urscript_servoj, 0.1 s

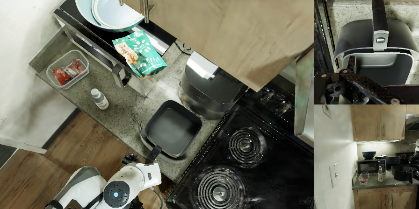R joints -27 -12 -14 -148 2 156 -11, 394 -331 251, 29 -18 -94, 52 86 0, 88. Camera 336 -369 1373, 25 1 -97, 7 -100 0
servoj([-0.4676, -0.2165, -0.2498, -2.5812, 0.0295, 2.7143, -0.1838])
rq_move(0)

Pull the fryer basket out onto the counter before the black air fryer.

servoj([-0.4604, -0.2099, -0.2528, -2.5757, 0.0308, 2.7130, -0.1830])
